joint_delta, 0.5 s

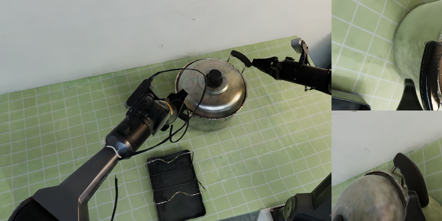R joints -32 110 -63 85 61 -73, 442 -356 152, 72 57 -40, 10 -65 -75, 41. L joints -48 104 -87 7 45 -81, 335 -44 180, 39 -34 -86, 38 -79 49, 42. Camera 22 52 831, 44 -11 -89, -24 -97 0

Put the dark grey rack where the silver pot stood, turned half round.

R416428531492535516501 L552421583427518743501
